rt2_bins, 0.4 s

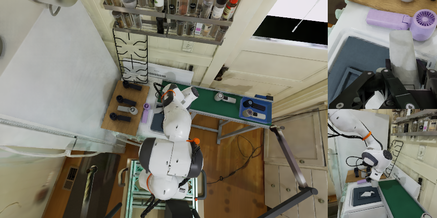R 459 48 118, -10 60 -80, 99 17 0, 39. Camera 132 -7 1152, 31 3 -95, 6 -100 -1

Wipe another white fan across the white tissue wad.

0 148 101 138 92 123 120 255
